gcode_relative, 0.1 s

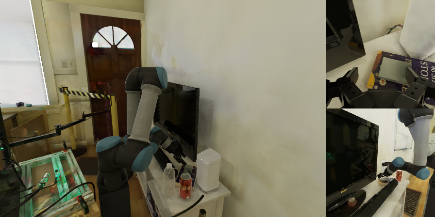R 464 42 83, 62 -36 -70, -50 -87 1, 84. Camera -44 -722 676, 40 88 -25, 91 -42 0

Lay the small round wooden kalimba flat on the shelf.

G91 G1 X1.9 Y28.8 Z-0.1 A0.1 B0.1 C3.3 S84.5
